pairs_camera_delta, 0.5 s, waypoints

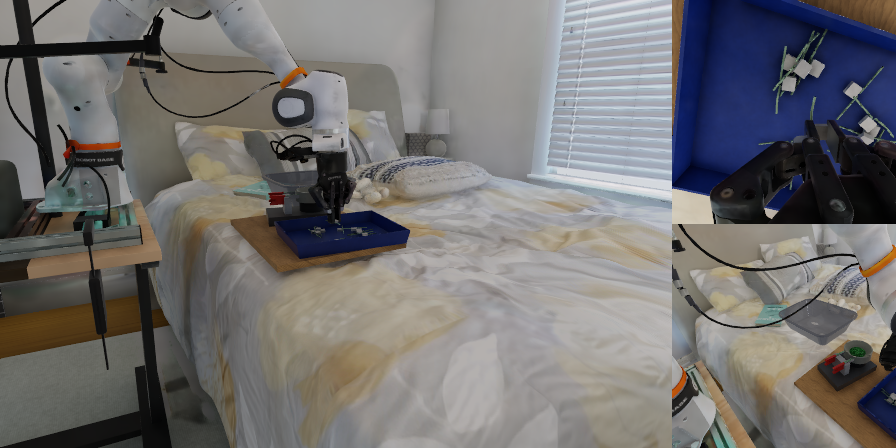R -5 -16 1093, 4 97 25, 79 -18 58, 16. Camera 344, 0 -97 -25

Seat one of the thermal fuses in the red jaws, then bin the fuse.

position x=-5 y=-26 z=-8 rotation rx=-2.8 ry=-44.1 rz=-11.0 grip=-16
